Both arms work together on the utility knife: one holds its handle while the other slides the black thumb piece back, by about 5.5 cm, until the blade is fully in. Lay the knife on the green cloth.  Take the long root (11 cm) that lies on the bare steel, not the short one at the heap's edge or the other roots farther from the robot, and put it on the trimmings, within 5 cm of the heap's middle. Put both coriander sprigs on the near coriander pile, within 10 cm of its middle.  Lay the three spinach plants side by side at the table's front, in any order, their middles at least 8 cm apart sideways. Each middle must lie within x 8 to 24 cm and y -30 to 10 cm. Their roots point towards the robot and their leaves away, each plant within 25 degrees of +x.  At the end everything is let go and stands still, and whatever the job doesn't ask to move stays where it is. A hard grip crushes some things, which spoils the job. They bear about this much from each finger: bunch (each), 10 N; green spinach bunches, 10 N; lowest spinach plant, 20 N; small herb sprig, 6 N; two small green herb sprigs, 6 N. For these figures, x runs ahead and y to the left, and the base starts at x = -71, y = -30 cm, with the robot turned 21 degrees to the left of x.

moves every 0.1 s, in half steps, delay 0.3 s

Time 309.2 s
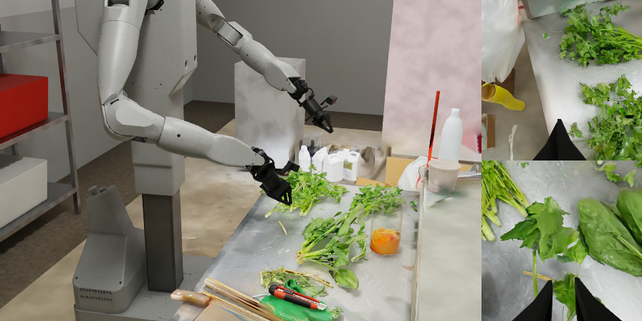C520 R541694693551580531552500414019e411615664 L589662789560570462445501416000e484584880 E483566

R566490612503498494500
R566488614503498494500
R565488615503496494500
R565488615503496494500
R567488612503496494500
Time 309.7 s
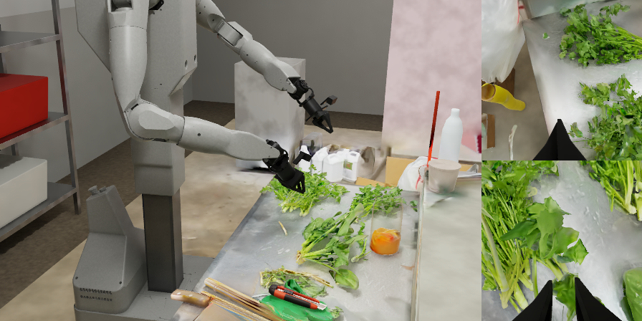C520 R555694719554577534553500415019e425619679 L589662789560570462445501416000e484584880 E483566

R562500601503496494500
R555510593503496494500
R532526553
R515536519
R505532497
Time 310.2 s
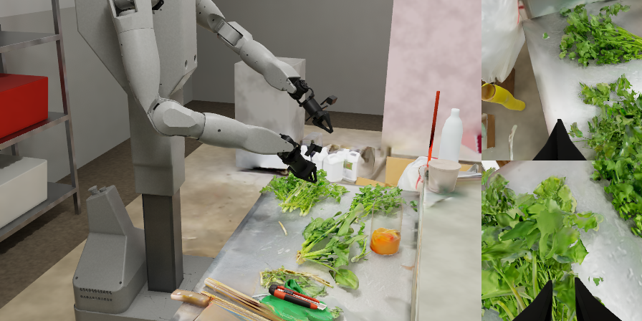C520 R569696744556574538556500417019e438620694 L589662789560570462445501416000e484584881 E483566

R502528490
R504510498
R504498503
R506490503
R506490503
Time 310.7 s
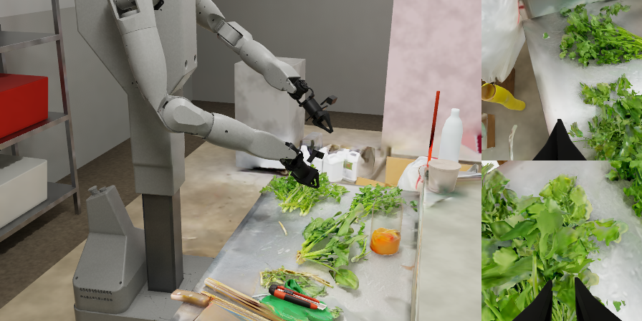C520 R569704746555574538556501417019e443619700 L589662790560570462445501416000e484584881 E483566

R506492503
R505494502
R505494502
R503494501
R501496502
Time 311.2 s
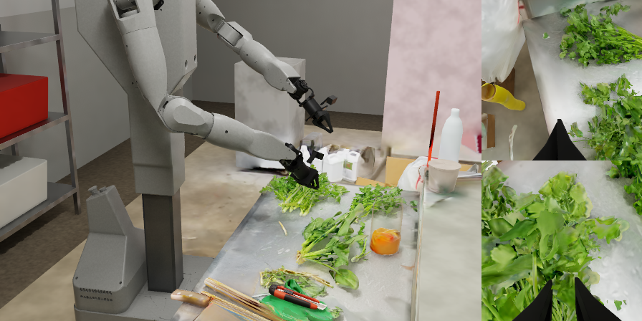C520 R570703746555574538556500417019e443619700 L589662790560570462445501416000e484584881 E483566

hold
hold
R500498500500500500513
R500498500500500500513
R500498500500500500508
hold
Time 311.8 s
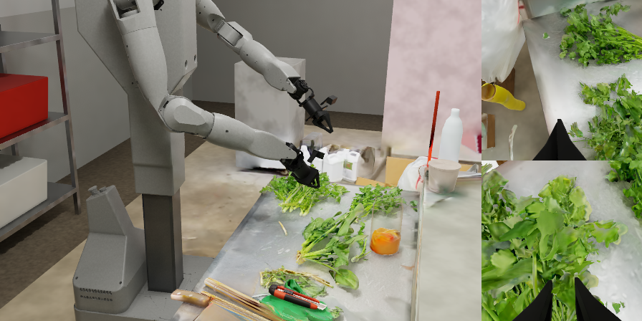C520 R570703746556574538556500417024e444619701 L589662790560570462445501416000e484584881 E483566

hold
hold
R500478500
R500456500
R497432495498488501500
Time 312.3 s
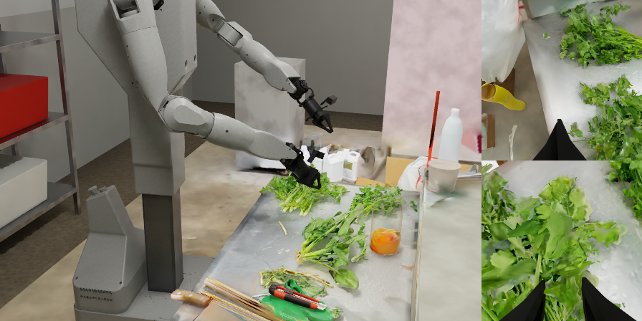C520 R570703747556574538556500417031e443619700 L589662790560570462445501416000e484584881 E483566

R493424483495478503500
R480452436492470502500
R472474404491466500500
R463498382489466501500
R462508375488466502500
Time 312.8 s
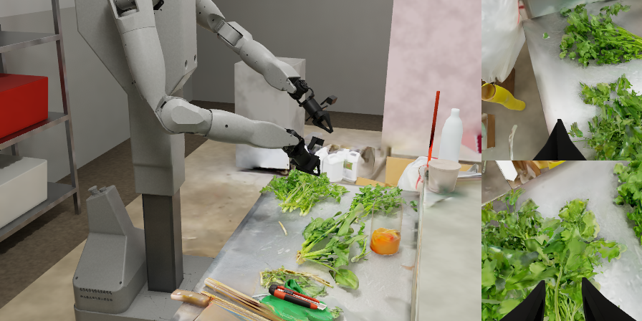C520 R568688749549574546568500427031e442618691 L589662790560570462445501416000e484584881 E483566

R462506384490466503500
R462502393492466502500
R465500394492466502500
R462502393490464503500
R462502389490466503500
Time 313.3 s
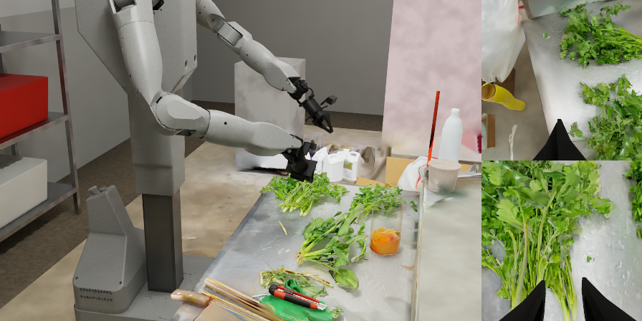C520 R558689724531578554588498452031e442611668 L589662790560570462445501416000e484584881 E483566

R463500391492466502500
R462500393492466502500
R461502394492466502500
R462502396492466502500
R462502396490466503500
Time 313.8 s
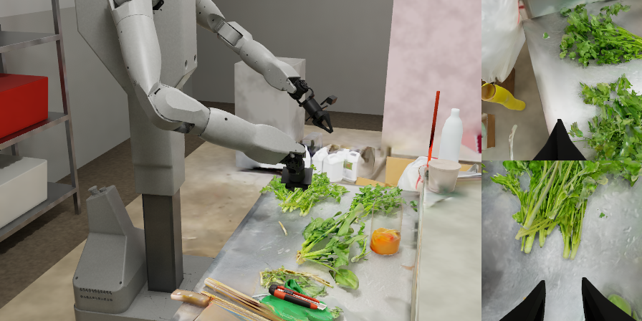C520 R547690703511581557599498484031e443603654 L589662790560570462445501416000e484584881 E483566

R463518407492470502500
R466532421494474501500
R477552460496486502500
R487560498
R496538518
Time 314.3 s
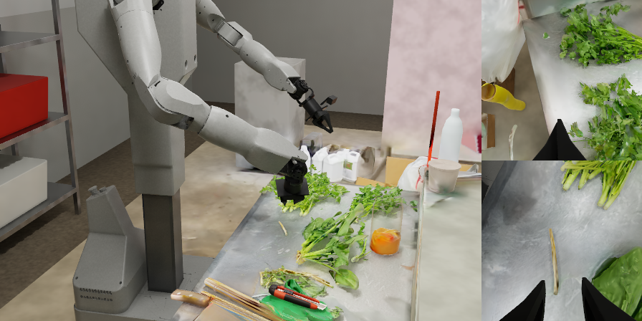C520 R538694680494584553599498514031e445598648 L589662790560570462445501416000e484584881 E483566

R499510523
R501496506
R501496493
R502496490
R500496491
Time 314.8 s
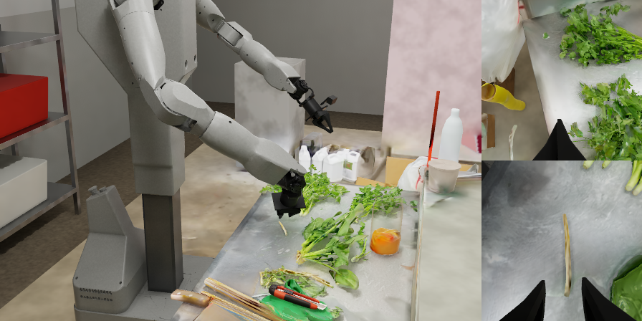C520 R535703682491584553599500517031e447600652 L589662790560570462445501416000e484584881 E483566

R501496493
R500498496
hold
hold
hold
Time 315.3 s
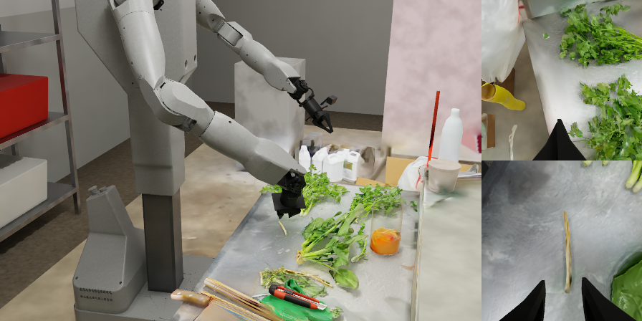C520 R535703681492585553599500516031e447600652 L589662790560570462445501416000e484584881 E483566

R501512511
R499526521
R502546538
R500556556500496500500
R500552552
R500538538
R505524518
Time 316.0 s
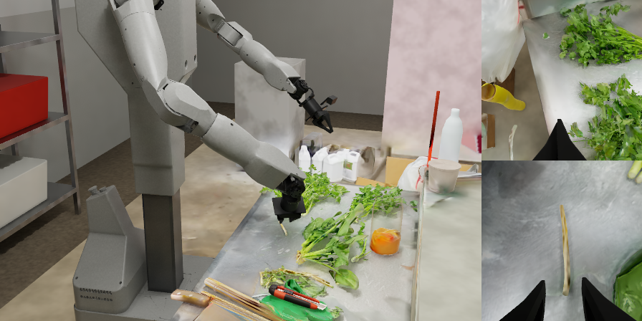C520 R535711683492585552599500515031e450602657 L589662790560570462445501416000e484584881 E483566

R501518506
R500508500
hold
hold
hold
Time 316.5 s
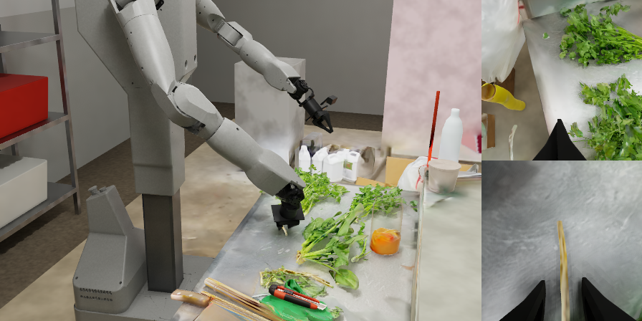C520 R535717688491585552599499517031e454604665 L589662790560570462445501416000e484584881 E483566

R501500502500500500495
R501500502500500500495
R501500502500500500493
R504500503500500500493
R504500503499502498493
R506500503501504497493
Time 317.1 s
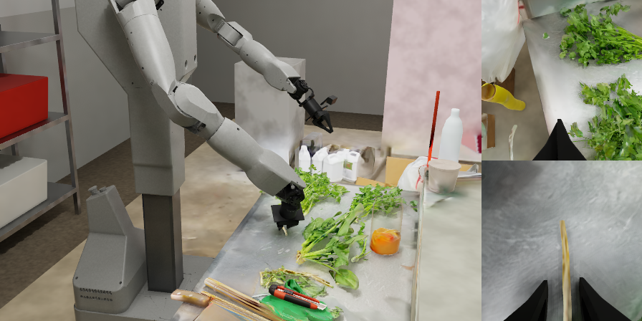C520 R534717688490585552598501518026e454604665 L589662790560570462445501416000e484584881 E483566

R507500501500504496493
R501498502500500500493
R500498500500500500494
R499498503500500500495
R499498503500500500495
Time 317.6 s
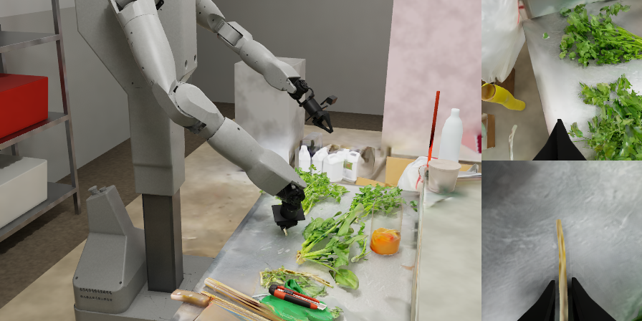C520 R535717688491585552599500517010e454604665 L589662790560570462445501416000e484584881 E483566

R498498501500500500495
R500498500500500500495
R498498501500500500495
R496486500501498502506
R497478499
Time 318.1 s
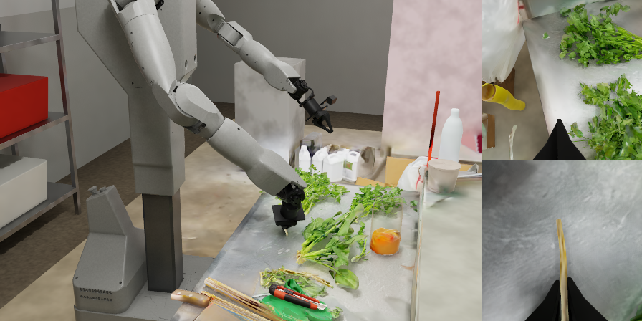C520 R536717688493585552599499516007e454604665 L589662790560570462445501416000e484584881 E483566

R496456497
R495438491
R495434487
R495440487
R494464492
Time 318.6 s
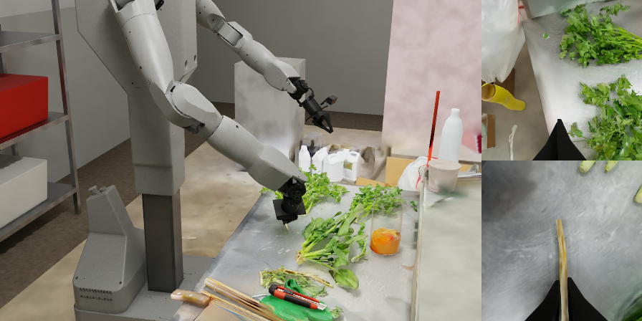C520 R536709691491585552598499518007e452603661 L589662790560570462445501416000e484584881 E483566

R492488497
R493500499
R495500503
R496500502
R496498502
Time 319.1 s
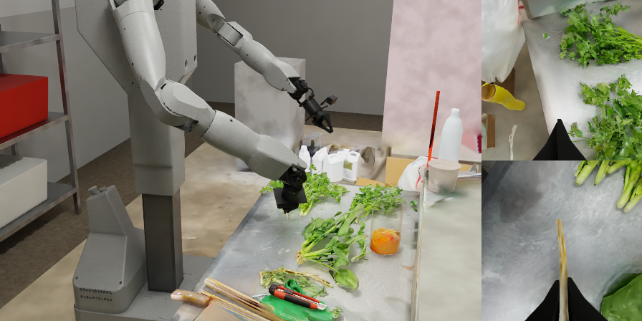C520 R536702688492585552598499517007e447601653 L589662790560570462445501416000e484584881 E483566

R497498504
R497498504
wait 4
R501496488500508500500
R501496477500518500500
R498496458500530500500
R494496437498536501500
R489498427496538502500
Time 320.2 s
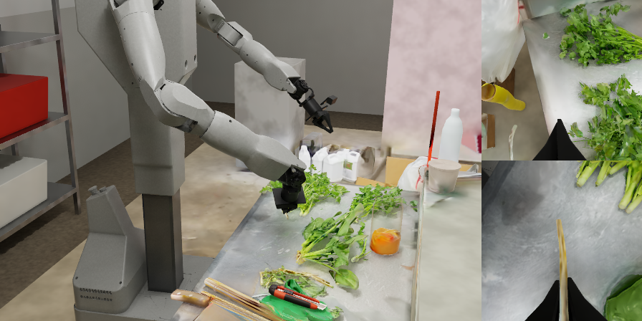C520 R536701689494584553599499512007e445601652 L589662790560570462445501416000e484584881 E483566

R489498431496540502500
R490496438498540501500
R492496441500538500500
R491498439498538501500
R492500437498538501500
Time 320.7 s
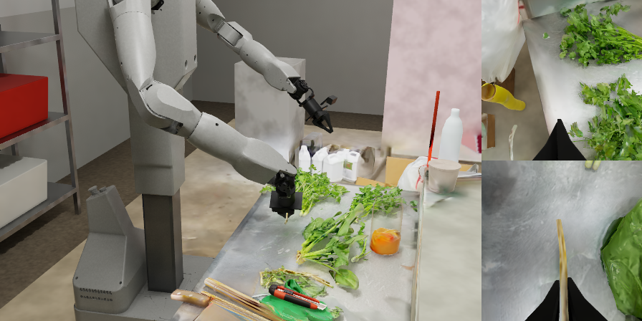C520 R537700675512585552597500478007e436601647 L589662790560570462445501416000e484584881 E483566

R491500439498538501500
R491500439498538501500
R489500440498538501500
R491502439498538501500
R491502439498538501500
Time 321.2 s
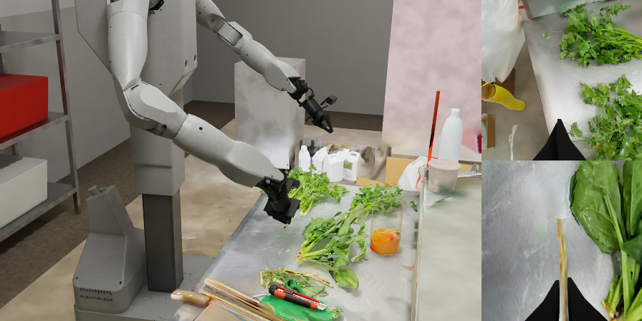C520 R537699661529585545584500446007e426600643 L589662790560570462445501416000e484584881 E483566

R492504441498538501500
R491504444500538500500
R491504444500538500500
R492504446499538503500
R491504448499538503500
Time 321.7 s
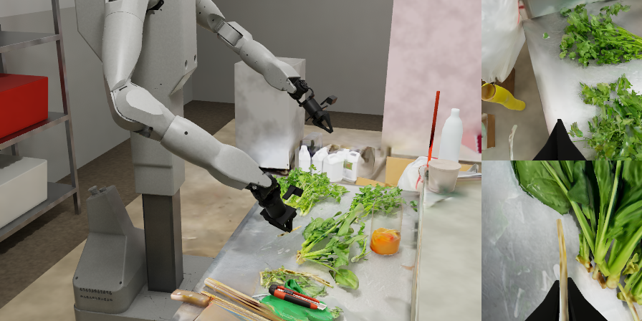C520 R536700644544585530557499418007e418602643 L589662790560570462445501416000e484584881 E483566

R496504453500538500500
R494504454502538499500
R492506455501538502500
R493506452501538502500
R495506451500538500500
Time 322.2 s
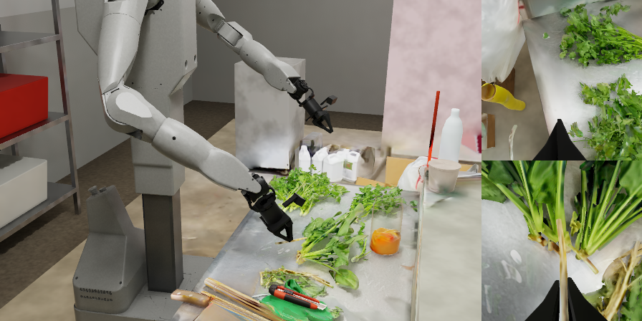C520 R536699630552584514529499404007e414604645 L589662790560570462445501416000e484584881 E483566

R496506453500538500500
R494506454501538502500
R495506455503538501500
R498506454502538499500
R498508454500538500500
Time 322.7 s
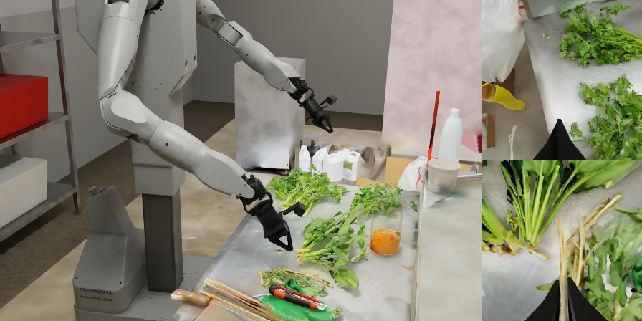C520 R535700616553585496494499400007e413608651 L589662790560570462445501416000e484584881 E483566

R499528467501528502500
R501546481503516501500
R508546489502506499500
R510540497
R507530501
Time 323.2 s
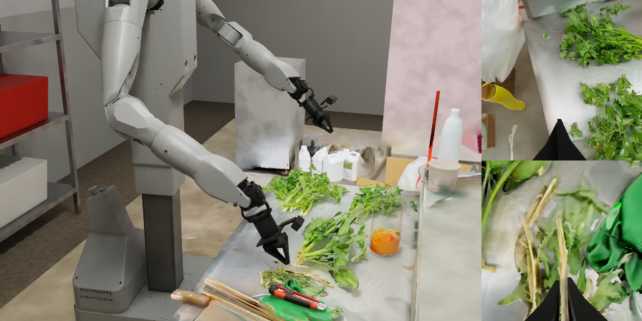C520 R532706604549585482467499406007e418611658 L589662790560570462445501416000e484584881 E483566

R506520499
R505508497
R505498497
R505494497
R505494497
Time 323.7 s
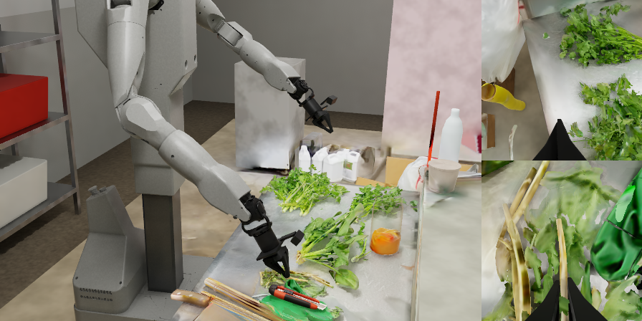C520 R532714604549585482466500406007e424612660 L589662790560570462445501416000e484584881 E483566

R505494497
R505494497
R504494498
R502496499
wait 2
R500498500498500501514
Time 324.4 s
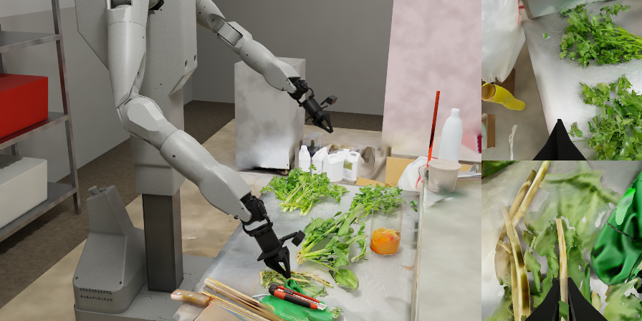C520 R533714604549585482466500406007e425612660 L589662790560570462445501416000e484584881 E483566

R500498500500500500514
R500498500500500500509
hold
hold
hold
R500476500
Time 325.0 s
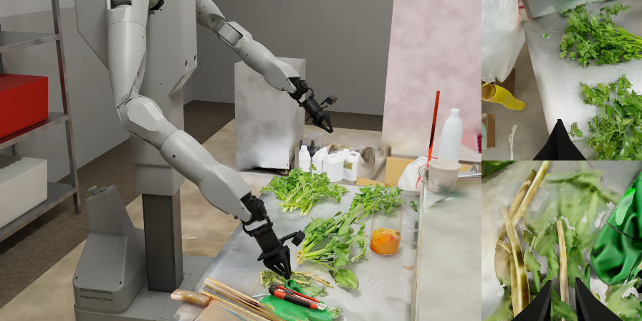C520 R533714604549585482466499406020e424612659 L589662790560570462445501416000e484584881 E483566

R500454500
R501442502500488496500
R490446489500476496500
R483448484498468496500
R488444481495466496500
R494442497498464492500
R495446507499462494500
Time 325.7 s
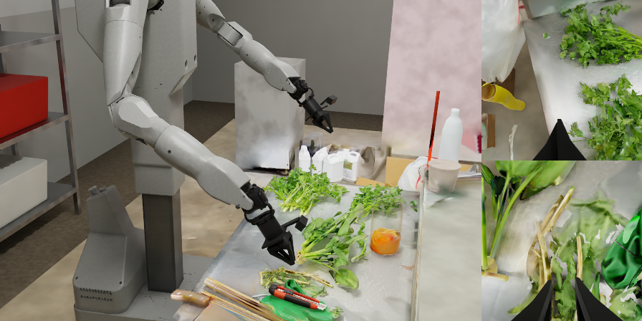C520 R535702607555583491480502402020e418609654 L589662790560570462445501416000e484584881 E483566

R493460522497462495500
R493474533497462495500
R494486544499462494500
R495496550499464494500
R498498548499464494500
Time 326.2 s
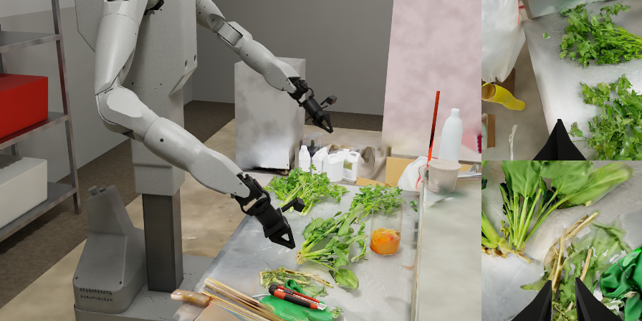C520 R535690612560579510515501401020e412602643 L589662790560570462445501416000e484584881 E483566

R501494549501462493500
R507492544501464493500
R509494538498464492500
R518510531497478495500
R527524531499492498500
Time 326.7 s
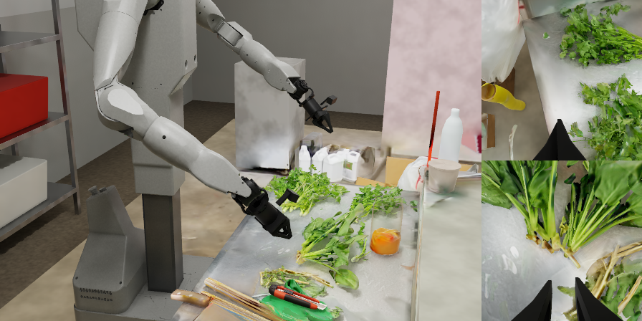C520 R534692628557576532547502412020e412600641 L589662790560570462445501416000e484584881 E483566

R522520520
R510508520
R502498504
R497498495
R497498495
